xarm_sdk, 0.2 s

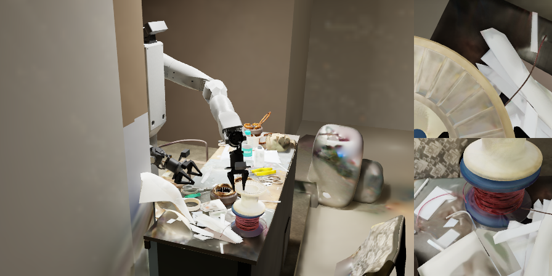R 444 -253 184, 93 -2 -37, -2 -100 -2, 89. L 659 -315 200, 22 -45 -87, -91 -42 -1, 37. Camera 1002 -1657 928, -32 88 -34, 94 34 0
right.set_servo_cartesian([444.1, -253.4, 184.2, -177.4, -68.5, -3.7])
right.set_gripper_position(844)
left.set_servo_cartesian([658.6, -314.9, 200.0, -179.4, -29.9, -65.5])
left.set_gripper_position(348)

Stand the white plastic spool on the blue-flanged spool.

left.set_servo_cartesian([656.6, -313.8, 187.9, -179.6, -29.4, -65.1])
left.set_gripper_position(0)
